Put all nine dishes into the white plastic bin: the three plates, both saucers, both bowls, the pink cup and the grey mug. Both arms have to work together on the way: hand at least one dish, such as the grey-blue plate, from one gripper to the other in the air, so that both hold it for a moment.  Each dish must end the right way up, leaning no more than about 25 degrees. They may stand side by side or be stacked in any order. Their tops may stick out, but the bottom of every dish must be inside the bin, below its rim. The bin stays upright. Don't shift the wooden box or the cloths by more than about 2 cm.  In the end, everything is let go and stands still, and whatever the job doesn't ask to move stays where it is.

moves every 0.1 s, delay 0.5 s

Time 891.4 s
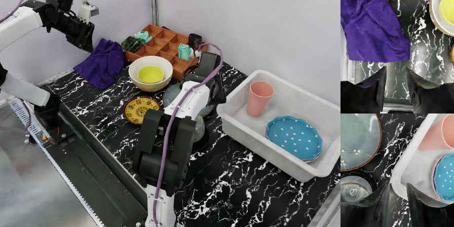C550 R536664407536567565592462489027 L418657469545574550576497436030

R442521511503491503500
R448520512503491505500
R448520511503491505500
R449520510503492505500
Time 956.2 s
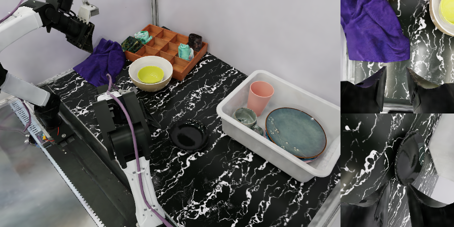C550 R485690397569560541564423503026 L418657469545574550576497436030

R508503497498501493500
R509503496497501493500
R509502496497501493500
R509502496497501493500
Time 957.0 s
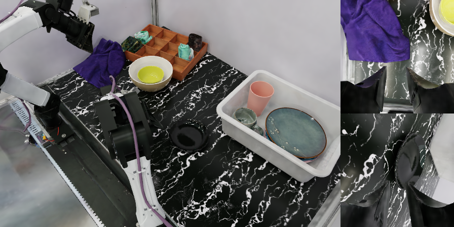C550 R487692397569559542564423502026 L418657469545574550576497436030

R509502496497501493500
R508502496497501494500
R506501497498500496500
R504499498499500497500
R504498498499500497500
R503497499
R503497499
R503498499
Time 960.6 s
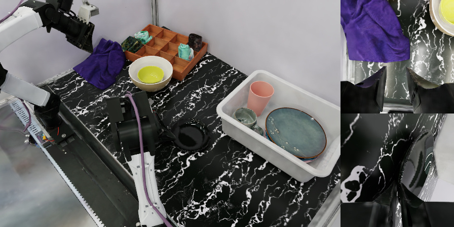C550 R500703396574556538558419505004 L418657469545574550576497436030

R507438480507504493497 L538500488499499508500
R510441475505504493497 L536502488499497508500
R511445471503504493497 L537502488500497508500
R509455475502504493497 L527501491500497506500
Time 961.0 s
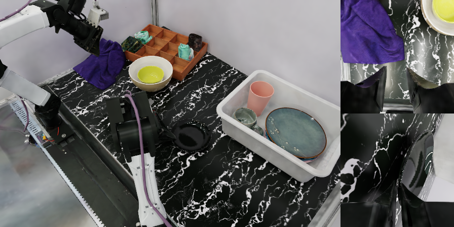C550 R501700394575555537557418506004 L426659466543578545573499431030

R514456476501504493497 L527500492500497506500
R519456475500505493497 L527500491500497507500
R523452474500505493497 L535500488500499508500
R523455476501505493497 L530502488500499507500
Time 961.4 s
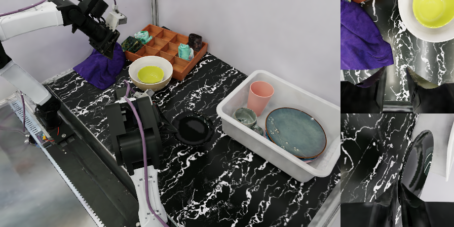C550 R502685390577552538556417499004 L440660462540582541568504427030

R527453483503504495497 L528504488500499507500
R529453489503502497497 L527504488501498507500
R532451493505502500497 L534503487501499508500
R526457496505500500497 L528503488501499507500
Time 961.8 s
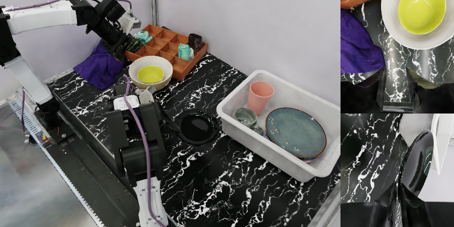C550 R505676385578551536555416498004 L451661459536584540566507425030

R527463502504499502497 L525505489500499507500
R529467507503497503497 L523505489500499508500
R536468511503497504497 L529505488500500508500
R530468512505497504497 L525505488500501507500
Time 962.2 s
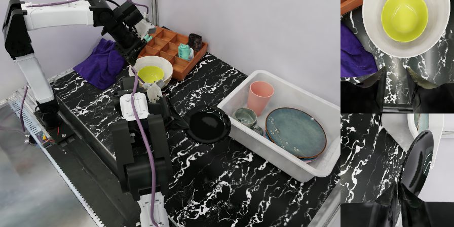C550 R512666380581549533554416493004 L462662455532587538563510423030

R530471517505495504497 L520509488500501508500
R531476521505494504497 L516510490500500508500
R538480523504493505497 L520510491501500507500
R532482522504494504497 L516510492501500507500
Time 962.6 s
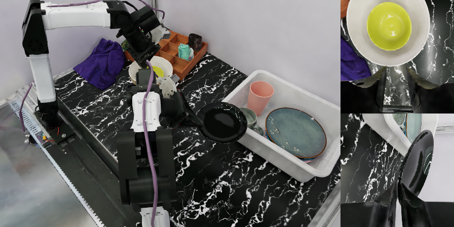C550 R523659377581550530555417492004 L473664452529589536560513421030

R533482525505493504497 L511512493501500507500
R533482528506492505497 L508513495501500506500
R540479528507492505497 L508514497501500505500
R534478526508493503497 L507512497501499505500
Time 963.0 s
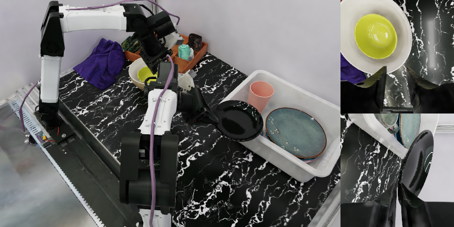C550 R534656378579555528558419494004 L483667449526590534557514419030

R534480525507492504497 L504513498501499504500
R534484525505491506497 L501513500
R541486525504491507497 L497514502
R531486520504493505497 L497513502
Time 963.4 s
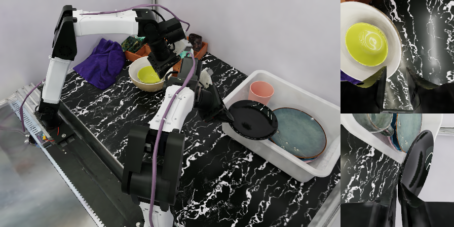C550 R546656379575560527563423497004 L488671447523592533554516417030

R529489519504492506497 L496511502
R528488521505491506497 L498506502
R538486525507491507497 L498504502
R534486521507493505497 L497504502
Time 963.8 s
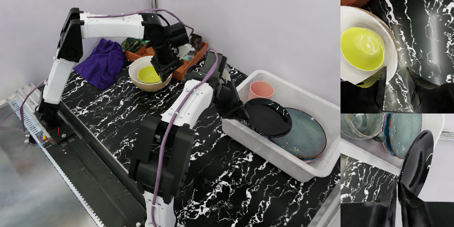C550 R557656382571565528568427497004 L490675447521592532553517417030

R532491520507492506497 L497504502
R530495521506491508497 L497504502
R534496524507490509497 L496504501
R536499522507491509497 L496504502
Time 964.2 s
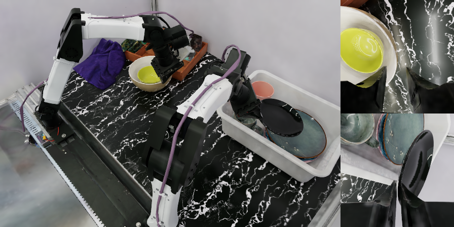C550 R568657384565571528574432500004 L490677447521592532553517417030

R529502519507492509497 L496504502
R520500518507492508497 L496504501
R514496519507492506497 L496504501
R510492519507492504497 L496504501
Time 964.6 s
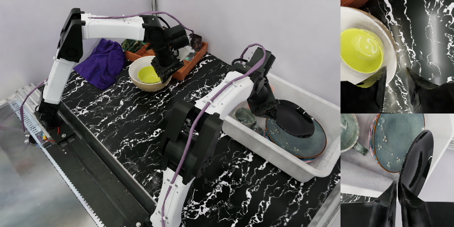C550 R579660386558576529579439501004 L490677447521592532553517417030

R508489518507493502497 L496504501
R507488516508494501497 L496504502
R507488515508495501497 L496504501
R508488515508495501497 L497504501
